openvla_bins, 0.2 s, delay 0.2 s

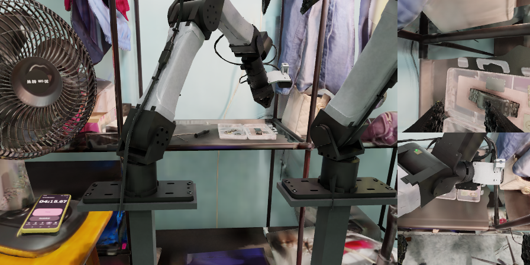R 205 -297 648, -5 52 85, 100 -1 7, 94. L 232 -106 932, 40 61 68, 5 73 -68, 36. Camera 251, 0 -97 -25

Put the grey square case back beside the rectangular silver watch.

128 128 128 128 128 128 255 128 128 128 128 128 128 97
